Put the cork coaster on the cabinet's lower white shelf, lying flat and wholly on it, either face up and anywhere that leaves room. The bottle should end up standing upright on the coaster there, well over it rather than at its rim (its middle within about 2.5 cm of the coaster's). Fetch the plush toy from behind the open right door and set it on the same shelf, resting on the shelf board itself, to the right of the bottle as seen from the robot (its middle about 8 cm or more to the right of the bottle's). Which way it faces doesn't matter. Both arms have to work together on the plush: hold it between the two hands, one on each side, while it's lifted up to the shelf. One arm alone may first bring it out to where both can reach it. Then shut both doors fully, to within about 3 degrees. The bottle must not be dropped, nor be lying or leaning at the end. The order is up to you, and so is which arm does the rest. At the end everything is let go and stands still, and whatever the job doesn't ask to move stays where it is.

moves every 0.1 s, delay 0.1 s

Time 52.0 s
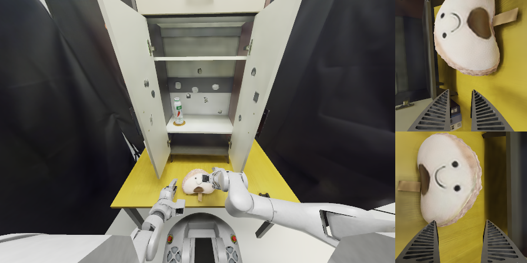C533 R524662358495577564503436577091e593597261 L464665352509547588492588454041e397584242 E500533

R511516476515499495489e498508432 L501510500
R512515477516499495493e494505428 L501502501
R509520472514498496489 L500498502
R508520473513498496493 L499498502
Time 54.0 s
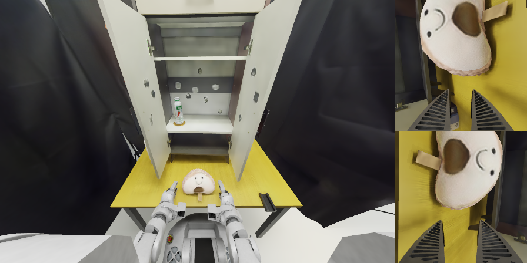C533 R532669349500547588493412547070e589599224 L464669354506546589490589455041e402588243 E500533

R497514521500497500489 L508521517500496499500
R498516525500496500486e494505511 L510523519500496499500
R497517527500496500492e492506512 L511523520499496499500
R496518523500497500488 L509518516499497499500
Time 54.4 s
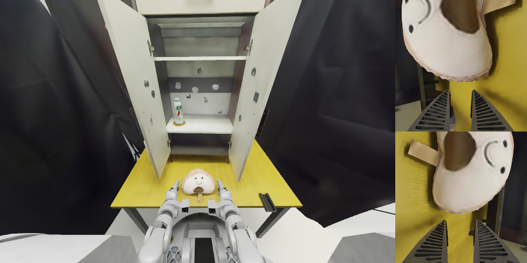C533 R531676358496547588490412547050e587600228 L465677361501546589493589454041e409594246 E500533

R496516523500497501493 L508512512500498499500
R498510520500498501493 L506507505
R499506515 L505504501
R497503508 L506502499
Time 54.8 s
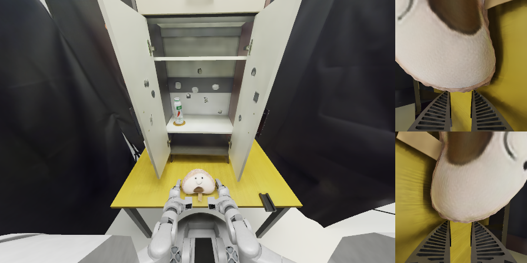C533 R530680364493547588489412547041e585602232 L466680364499546589494589454041e414597249 E500533

R495500504 L508502499
R491499502 L510502499
R489500501 L511502500
R492499501 L510500500
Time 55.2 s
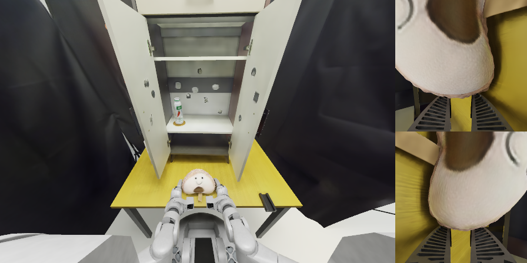C533 R527681365493547588490412547040e583603233 L469681364499546589494589454041e415598249 E500533

R493499501 L510500500
R494493501 L508494500
R494487500 L508487500
R495473502 L508472502
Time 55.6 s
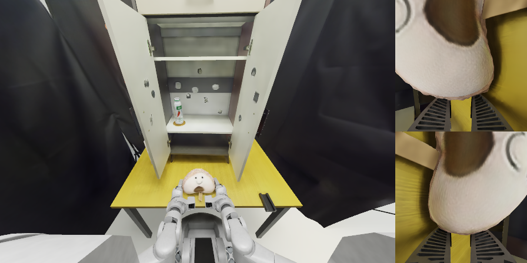C533 R527680365494548588490412547040e583603234 L470680364498547588494588453041e416598250 E500533

R496463503 L509462503
R498452506502499500500 L510451508502502499500
R499447508504500500500 L511446512504503499500
R500444511505500501500 L512441516505503499500e490493505
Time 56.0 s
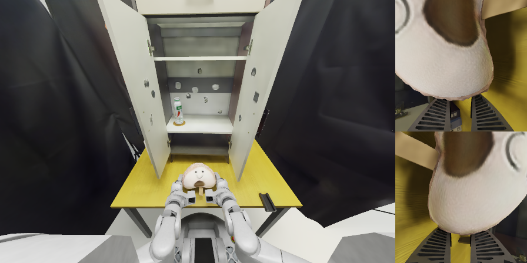C533 R528664367495546589489411545040e588601235 L471665366498546589494589454041e412595252 E500533

R500443512504500501500 L512440517505503499500e493495504
R501442512504501501500 L514440516505504499500
R502440513504501501500 L514442516505504500500
R501440513504501501500 L513440517505504500500
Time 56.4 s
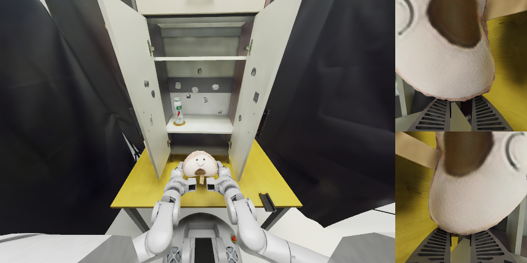C533 R530639373497540592491409540040e592600239 L473638373501539592493592461041e408592256 E500533

R501440513505501500500e498501507 L512440516505503499500e497497507
R501440513505501501500e494503506 L512439516505503500500e500498505
R500445511504500501500 L513443514504504500500
R500444511504500501500 L513442515504504500500
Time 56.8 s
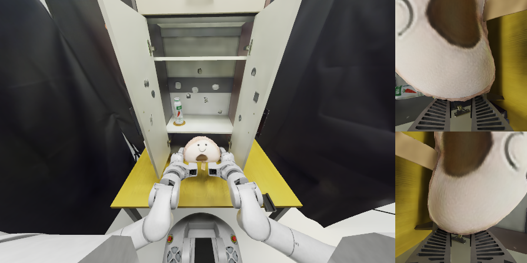C533 R532618378499535594492406534040e592600243 L475618379503534594493594467041e407591260 E500533

R500440513504500500500 L512439517505504500500
R500440513504501500500 L512439516505503500500
R499441513505501501500e484505518 L511439516505503501500e506498519
R498454510504500501500e484505511 L510453512504503500500e506499513
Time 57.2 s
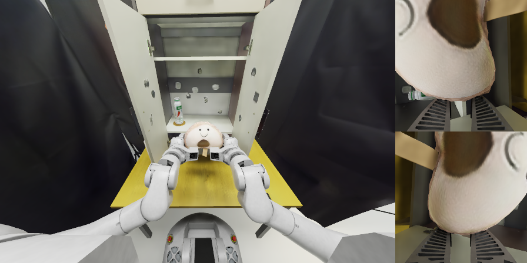C533 R535595383501529596492405529040e591601250 L478595386506528596492596472041e407588267 E500533

R496469506 L509468508503502500500
R495486502 L507485503
R495493501e496501500 L506493501
R495499500e497501497 L506499499
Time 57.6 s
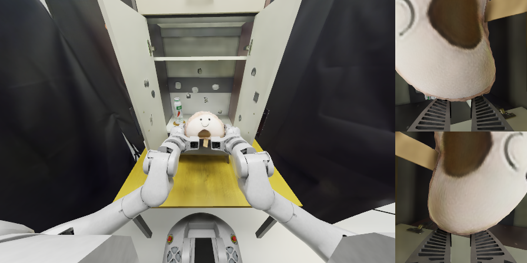C533 R536584385502526596493404526040e587602254 L479584389506525597492597476041e409588271 E500533

R494502498 L505500498
R494502498 L505500498
R494502498 L505500499
R494502499 L505501499
R494502499 L505501499
R494502499 L505501499
R494502499 L505501498
R494502499 L505501498
R494502499 L505501499
R494502499 L505501499
R494503506 L506501506499502501500
R495504514 L506502514498502501500
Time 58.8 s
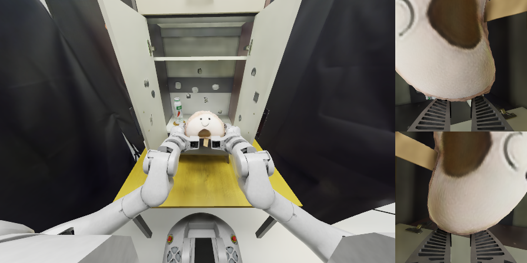C533 R536584386502526596493404526040e585602254 L479584389506525597492597476041e409588272 E500533

R495504529497499500500 L507503528496502501500
R496503539495499500500e482500530 L507503539495502501500
R496501546495498501500e480498535 L507501545496501501500
R494503546495498501500 L507501547496501501500e514492528
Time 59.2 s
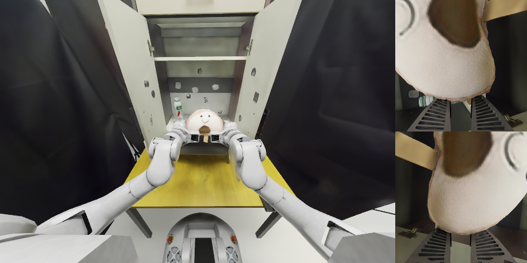C533 R536586398502531595493405531040e582601263 L480586401507530595491595470041e411585280 E500533

R496501548495499500500 L507501548496501500500
R496499549496499500500 L508500548496502500500
R496499549496499501500 L508499548496502500500
R496499548496499501500 L508499548496501501500
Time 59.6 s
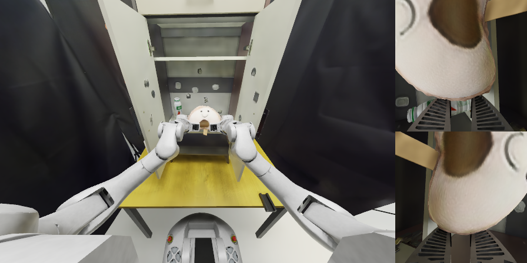C533 R537589419502538592493408538040e575597279 L480588423507537593491593463041e417580292 E500533

R496499549495499500500 L508499548495501501500
R496499549495499500500 L508499549495502500500
R496498547496499501500 L508499547496502500500
R495500544496498501500 L507501543496501500500
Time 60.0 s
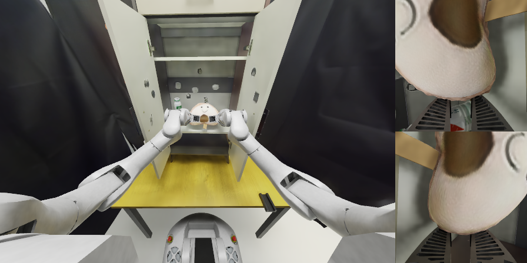C533 R537591436502544590493411544040e570591291 L481590440507543590491590458041e422574302 E500533

R495505533497498501500 L507506532497501500500
R495508523 L508510522
R495513511 L507515510
R495515504 L507518503
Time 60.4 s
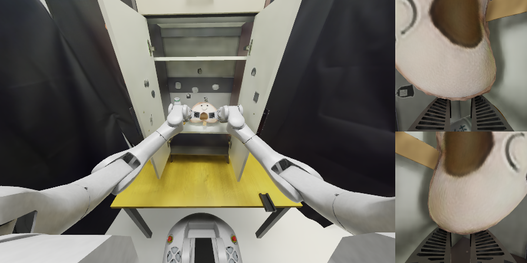C533 R538594448501547588493412547040e566586299 L481593452506546589491589455041e428568309 E500533

R495513500 L507516499
R494511498 L507514497
R498506499 L503508498
R502503499 L499506498
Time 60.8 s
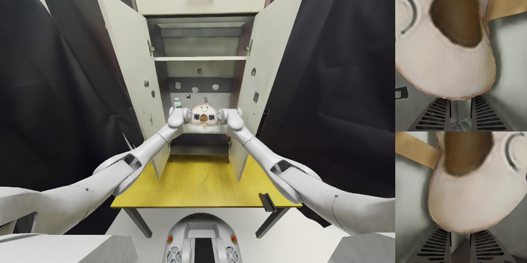C533 R538598449501547588493412547040e566586298 L481597452506545589491589455041e428569308 E500533

R506502498 L496504498
R508501499 L493503499
R505499492 L496501491
R501496484 L499499483
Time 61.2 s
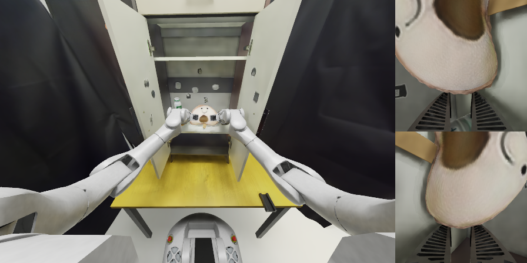C533 R540598448500547588493412547040e567587297 L479597452507546589490589455041e426570307 E500533

R500493470 L498495470
R502490461 L495491461
R500491454e523510480 L494492453e476508480
R499493451e524509479 L494495450e475507479
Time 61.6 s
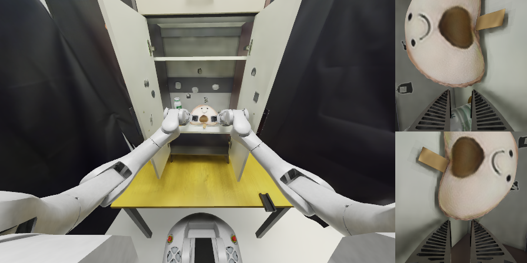C533 R538594433500547588493412547040e573592289 L479592437508546589491589455041e420574300 E500533

R499496448503501501500 L493499447503500499500
R496500445506501502500 L494502444506500497500
R492508440507500503500 L494509439507500497500
R491510438507500504500 L494511437507500497500
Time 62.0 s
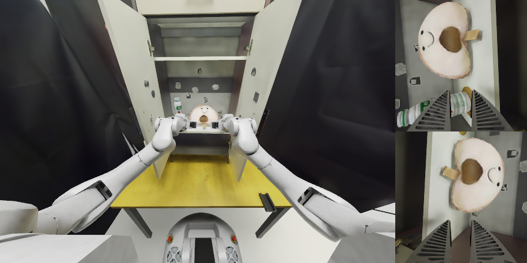C533 R537591413500539592495408539040e580598274 L477590416509537592493593463041e411580287 E500533

R491514438507500503500 L493515437506500497500
R492515438507500503500 L493517437507500497500
R495522440503498503500 L491524439504502498500
R497527441500496502500 L490531440499504499500
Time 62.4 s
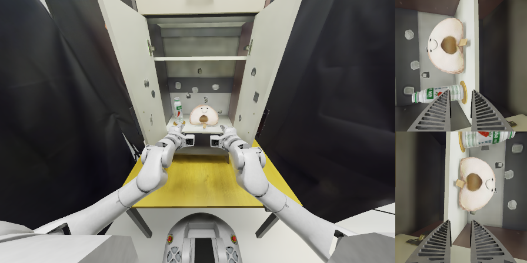C533 R534594389497529596499404529040e587601250 L475593393512526596497597474041e401583266 E500533

R499533444498494500500 L487536444496506501500
R501539445496493500500 L486540445495508501500
R502541445494492500500 L486544444495509502500
R504541445494493499500 L489547442494509503500
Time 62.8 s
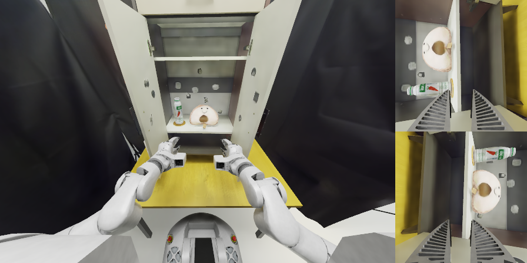C533 R533606369487531594496405530040e601593230 L468603374520528594496596473041e388570248 E500533

R506541446495493498500 L489548442493509503500
R507542448495493499500 L489548442493509502500
R514538453494493499500 L485549445492510502500
R520535458494493498500 L480550448491509501500e495462455
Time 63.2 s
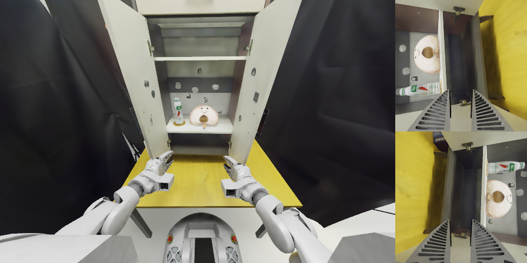C533 R535617352479534592493406533040e615578220 L462612360527530591491595471041e380550237 E500533

R531530467495496498500 L468548455491505500500e500477445
R539529472495500498500e524449497 L455545462491500500500
R546526478495501498500e516451493 L448529480494498501500
R551530478493501499500 L445523488495497500500
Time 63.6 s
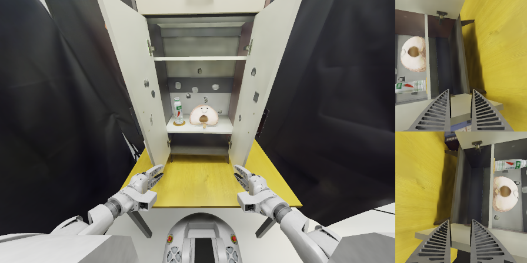C533 R552624345478536591491407535040e627556218 L445626347531538587487593465041e379539222 E500533

R548530483492501499500 L450519498496497500500
R548532487491502499500e492484466 L456516505496497500500
R534526504494502500500e492504481 L472509520
R521512525 L486506532
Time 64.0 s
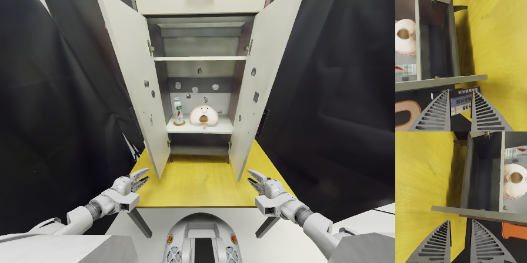C533 R567631343480542588490409541040e628548213 L429632349527541587489591460041e379536219 E500533

R508501543 L499501543e497513530
R501498548 L505499547e498515534
R499494542e498525521 L505493541
R501493533e494526509 L502492533
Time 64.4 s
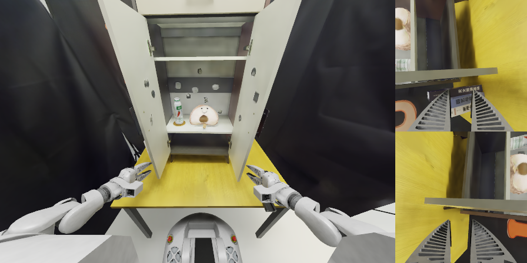C533 R570635356480544588491410543040e629553219 L427634363527542586489591459041e378540229 E500533

R501492520 L501497516
R501493511 L500498507e501505500
R500499502 Le501506495
hold
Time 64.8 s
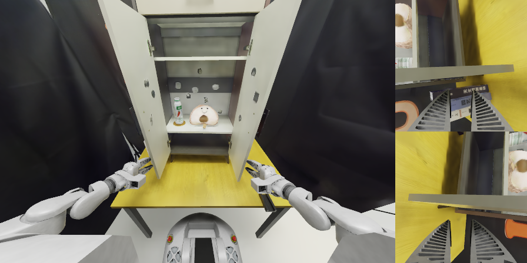C533 R571633363480542588491409541040e627559221 L427633370527542587489591460041e378541234 E500533

L502500499
L503501498
L502501498
hold
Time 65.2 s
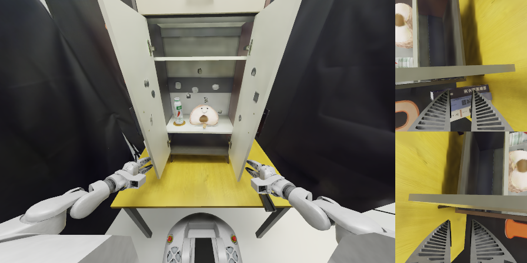C533 R571633363480543588491409541040e627559221 L428633370527542587489591460041e378542233 E500533

hold
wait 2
R495500501 L505500501
R490500502 L510500501500501500500
R482496507e494517504 L519499503
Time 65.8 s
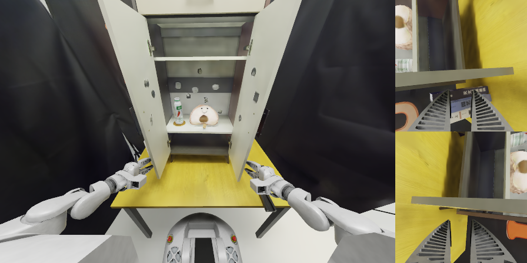C533 R568634362480543588491410543040e627561222 L430633369528542586489591460041e378543234 E500533

R476495510501499500500e491524505 L525499504501501501500e502516503
R473490515 L530496507501502501500e503520502
R469489515502499500500 L532492510
R466488518502498500500 L534491513502502500500
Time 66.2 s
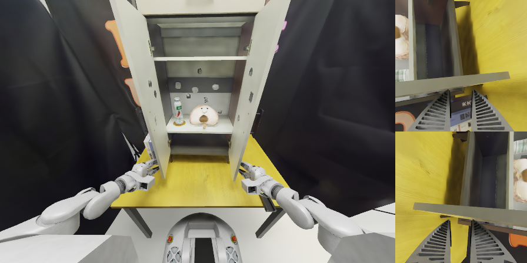C533 R558636363478545587490411544040e624568224 L441635369530543585487590459041e379547236 E500533

R465488520502497501500 L537491514502504500500
R463488523503497501500 L539490518502504500500e507527513
R461489524503496500500e478533518 L541489521503504500500e509534512
R461489528502496501500 L541488526503504499500
